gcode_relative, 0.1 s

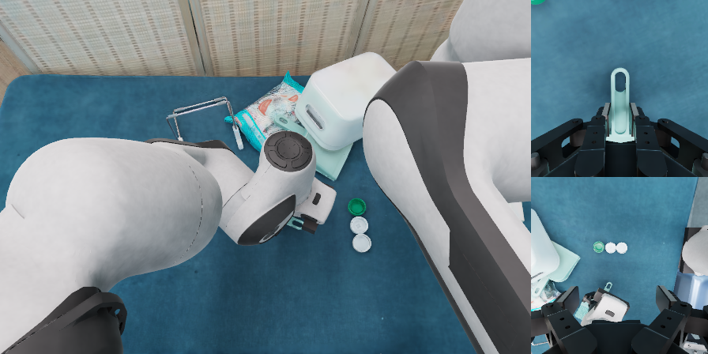R 323 -244 368, -5 0 -100, -100 -3 5, 85. L 361 -85 49, -1 0 -100, -87 48 0, 20. Camera 134 -41 858, 37 -1 -93, -7 -100 -1

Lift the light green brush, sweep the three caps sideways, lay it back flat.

T2 G91 G1 X0.0 Y0.0 Z0.0 A0.0 B0.0 C0.0 S0.4
